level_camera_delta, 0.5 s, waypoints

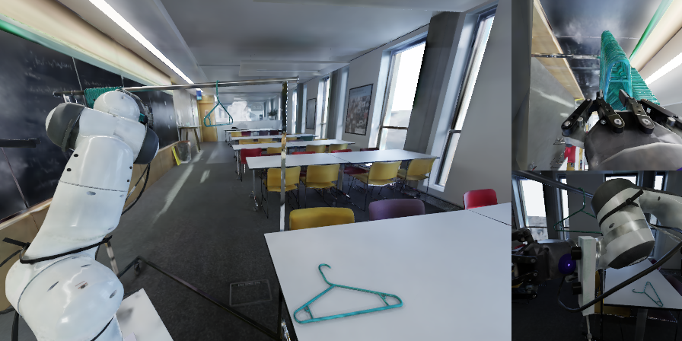R -763 39 1005, -79 -3 62, 2 -100 -3, 41. Camera 683, -1 28 96, 100 3 0

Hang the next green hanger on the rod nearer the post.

R501504501500500499501
